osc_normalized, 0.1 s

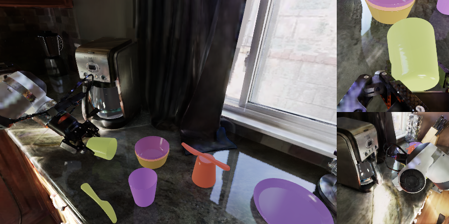R 449 124 50, 38 -71 -59, -88 -48 1, 64. Camera 213 -407 479, 67 57 -47, 66 -75 1

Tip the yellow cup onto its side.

[-0.003, -0.002, -0.019, -0.016, -0.009, 0.005, 0.45]
